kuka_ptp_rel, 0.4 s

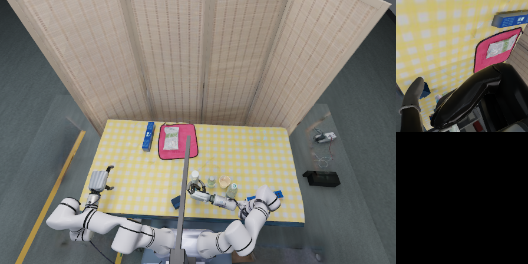R joints 47 -87 -6 -87 -120 73 -99, 321 -23 227, 91 27 -31, -28 96 0, 38, tips -14 98 120, -25 129 136, -30 87 92, -42 91 72, -59 88 68. L joints -17 -55 22 -101 77 105 -1, 297 436 273, 46 -44 -77, 88 10 47, 98, tips 11 67 138, 22 154 138, 32 82 94, 39 80 74, 53 87 60. Camera -103 -29 1418, 54 1 -84, 6 -100 3

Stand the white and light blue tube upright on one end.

R: PTP_REL {A1 5.55, A2 -8.46, A3 4.26, A4 7.12, A5 3.41, A6 -4.14, A7 1.10}
R: GRIP(17.8)
L: GRIP(102.6)
